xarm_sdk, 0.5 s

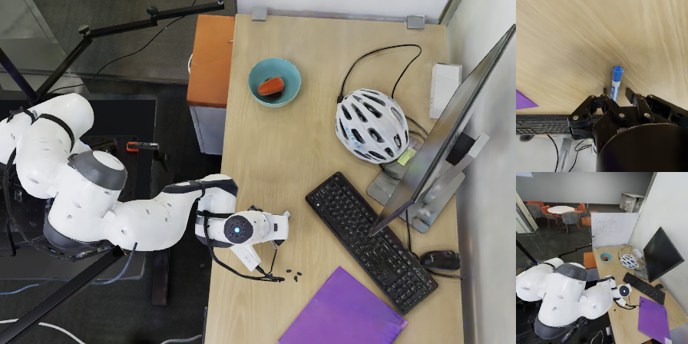R 569 -147 17, 27 27 -92, -66 76 2, 48. Camera 518 -564 1619, 0 34 -94, 100 -1 0
arm.set_servo_cartesian([569.5, -147.0, 16.9, 178.5, 22.3, -139.6])
arm.set_gripper_position(467)

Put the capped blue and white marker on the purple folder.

arm.set_servo_cartesian([573.1, -148.8, 14.4, 179.7, 22.0, -139.7])
